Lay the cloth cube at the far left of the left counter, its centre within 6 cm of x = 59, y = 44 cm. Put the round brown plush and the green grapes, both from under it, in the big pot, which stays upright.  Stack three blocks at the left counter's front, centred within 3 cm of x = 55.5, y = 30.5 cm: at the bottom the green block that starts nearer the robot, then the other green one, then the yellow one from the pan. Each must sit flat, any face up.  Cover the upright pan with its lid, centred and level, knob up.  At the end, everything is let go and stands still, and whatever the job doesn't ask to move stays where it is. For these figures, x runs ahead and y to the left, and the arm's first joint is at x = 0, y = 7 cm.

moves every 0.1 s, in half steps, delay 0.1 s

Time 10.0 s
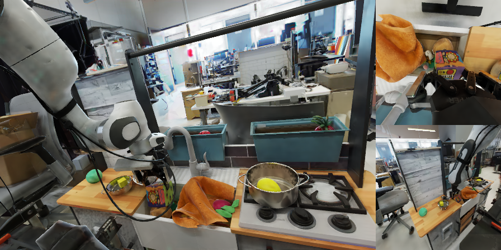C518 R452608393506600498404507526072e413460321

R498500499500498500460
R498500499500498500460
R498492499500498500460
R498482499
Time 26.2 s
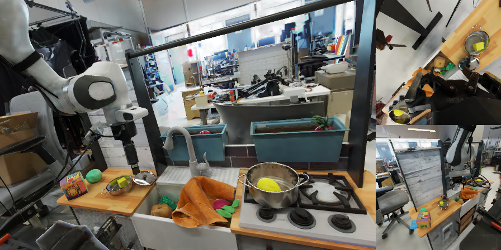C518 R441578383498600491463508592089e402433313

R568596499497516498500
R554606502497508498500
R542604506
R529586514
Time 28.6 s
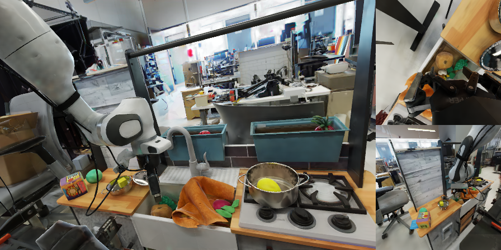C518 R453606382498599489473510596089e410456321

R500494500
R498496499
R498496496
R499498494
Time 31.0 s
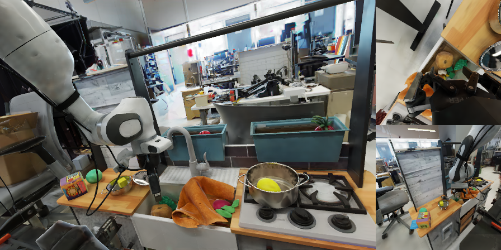C518 R453606382498599489472510595089e410456321

R501564491498490499500
R502576494501492498500
R506578502504494498500
R510572511504496498500
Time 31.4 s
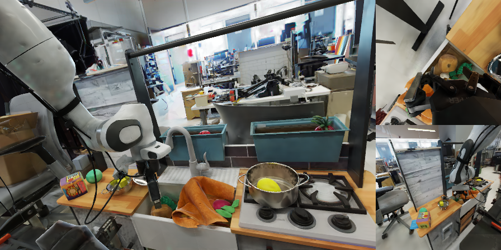C518 R451611379498599486469513594089e410459322

R512554518506496499500
R515548522506498499500
R515542522507498500500
R511544519507498500500
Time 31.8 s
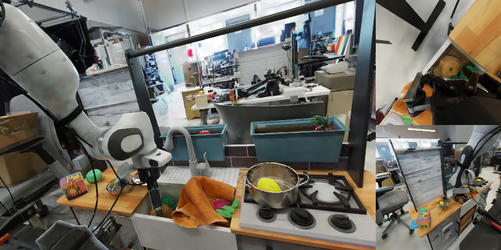C518 R451617378499599486468513594089e411463323

R511544517506498499500
R511546517506498499500
R510546514
R508544513
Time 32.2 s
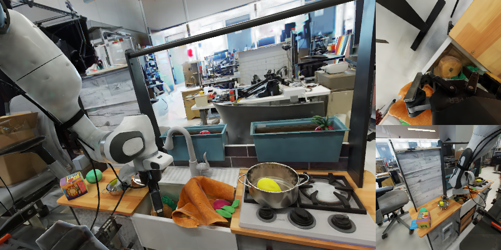C518 R452619378499599486468513594089e411466323

R508538513
R508532513
R508528513
R507526514
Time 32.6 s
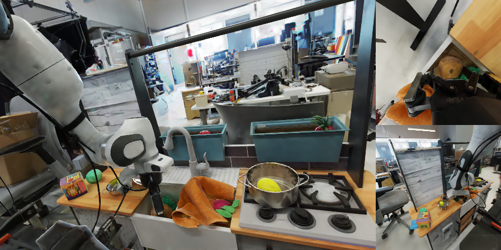C518 R452621378499599486468513594089e411468323

R508522513
R507516512
R503508509
R500500507
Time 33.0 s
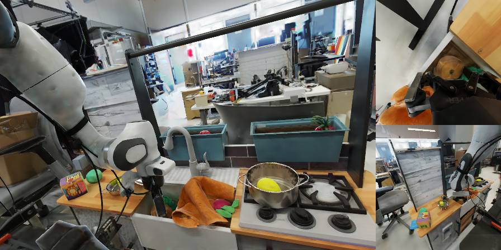C518 R453625379500599488468512594089e412471323

R498496506
R496494502
R497496498
R496498495
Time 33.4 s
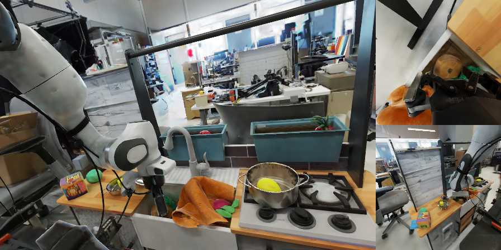C518 R453625380500599489467511594089e412471323

R496498495
R496498495
R496498495
R498498496
R499498494
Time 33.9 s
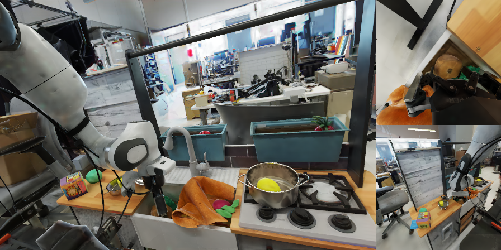C518 R453625380500599489467510594089e412471323

R499498494
R499498494
R498496496
R499496497
R498496499
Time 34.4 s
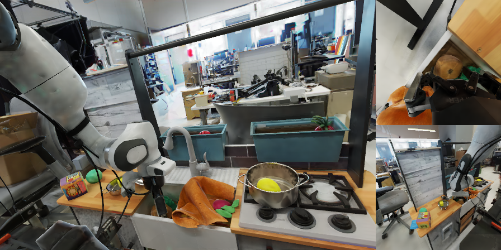C518 R453625380499599489468511594089e412471323

R498496499
R498496499
R498496499
R498496499500500500460
R500496500500500500460
R501496498500500500460
R501498498500500500460
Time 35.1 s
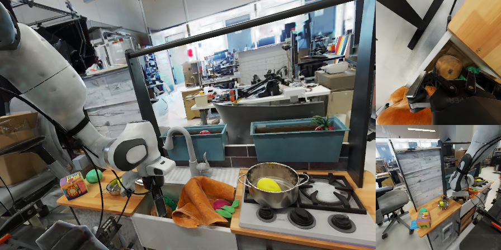C518 R453625380499599489467511594072e412471323

R499500497500500500460
R501502498500500500460
R501502498500500500460
hold
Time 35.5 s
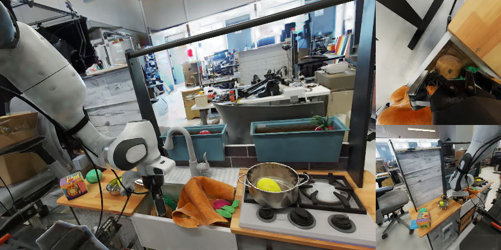C518 R452624380499599488468511594068e412470323

R500494500
R500486500
R502466501
R502446501
R502418501
R501398498
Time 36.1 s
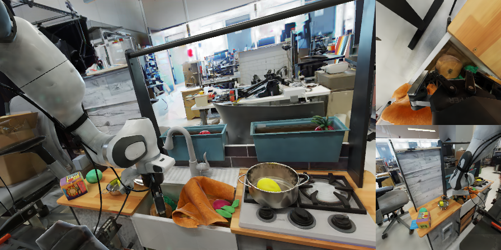C518 R453621380499599489468510594068e412467323

R498372496
R495354492
R495340490
R494334487
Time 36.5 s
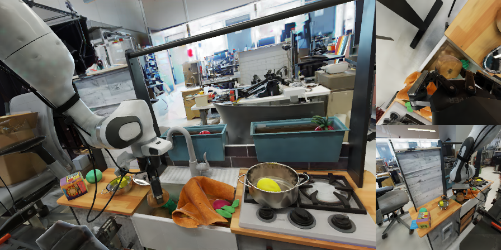C518 R453605381500599490468509594068e410454321

R514336478
R533342471
R559376465497490498490
R576408461498480496490
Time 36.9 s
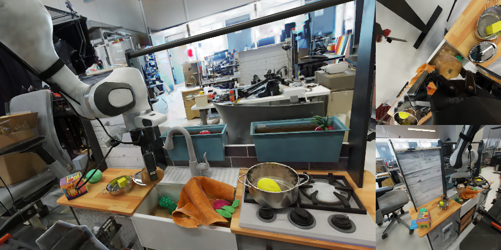C518 R455582380498599490468509594068e408438315

R585436462501474496490
R566464472499478497490
R573476476499478497490
R581480479501474496490
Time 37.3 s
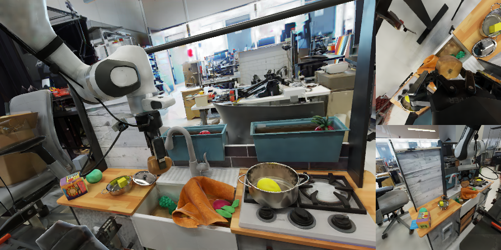C518 R465572375500600491459508591068e410430310

R592480479502470497490
R579482489503476495490
R586482492503476495490
R590482497504472493490
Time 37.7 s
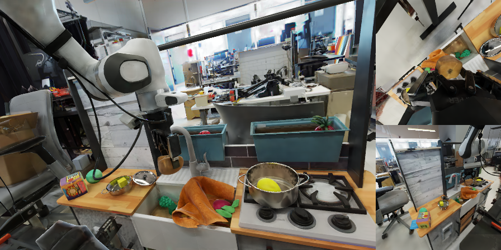C518 R475570370501600491449508586068e415430307

R602484497506468494490
R586486504506476494490
R592488503506476494490
R597488501507472493490
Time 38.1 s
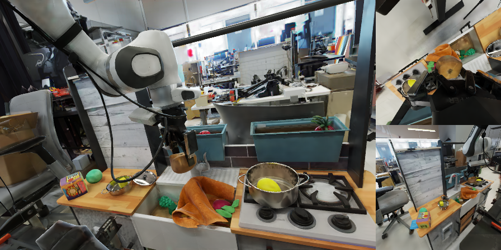C518 R486568366502600493439507579068e420430305

R607488501507468493490
R590492504504476493490
R598496504504476493490
R602500505504472493490
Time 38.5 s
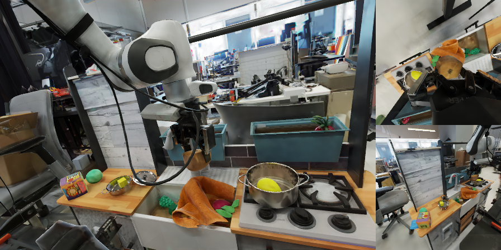C518 R496566363503600495430505571068e425430302

R612504504505470492490
R597508506504476493490
R603510507504476493490
R609512509504472493490
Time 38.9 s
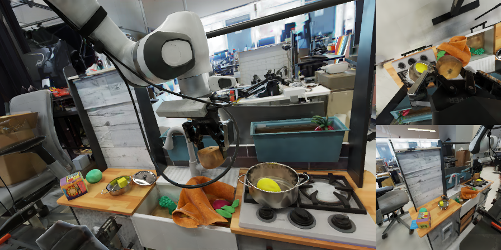C518 R507565360504600498422504562068e431432300

R619514508504470493490
R602514509502476494490
R604516509502476494490
R603518510502476494490
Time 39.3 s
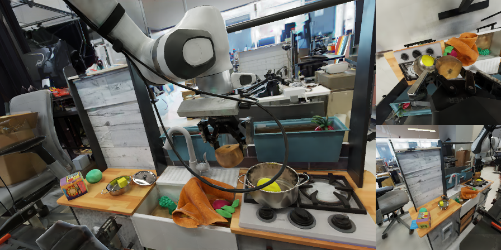C518 R519566359506600502414504552068e437436298

R605518511501474496490
R599518510501478496490
R592518510501480496490
R582518510501484496490
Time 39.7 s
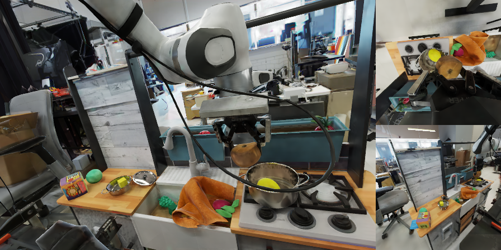C518 R529567359506600504409504541068e442442296

R570516510501486496490
R563514510501488496490
R557512508499490497490
R553512506499492497490
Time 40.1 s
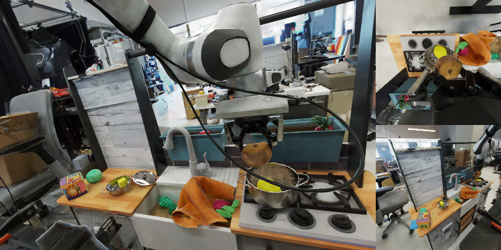C518 R536568359507600505407504535068e446447295

R552510505499492497490
R551510502499492497490
R549510501499492497490
R542510501499496497490
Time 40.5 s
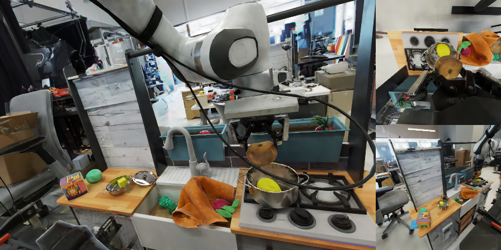C518 R539568360506600506405504532068e448450295

R538510501
R531508501
R528508501
R528506501
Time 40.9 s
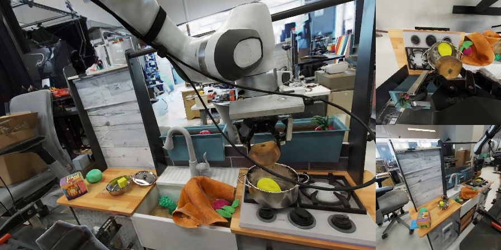C518 R540569360506600507405504531068e449452294

R527506499
R528504501
R524498504
R517494507
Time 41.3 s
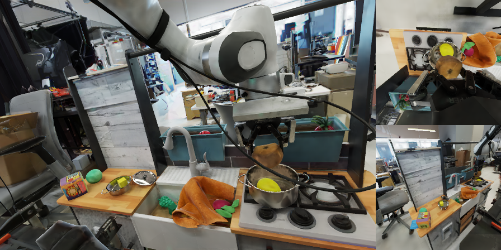C518 R542571359506600506405504529068e450454294

R507492507
R500494507
R495496504
R496498499
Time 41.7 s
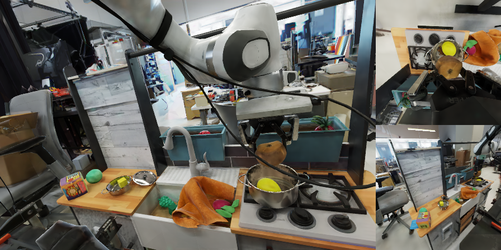C518 R544570360507600506405505530068e451456294

R497500498
R498500496
R498500496
R498500496
R498500496
R498500496
R497500498
R497500498
R497500498
R498500496
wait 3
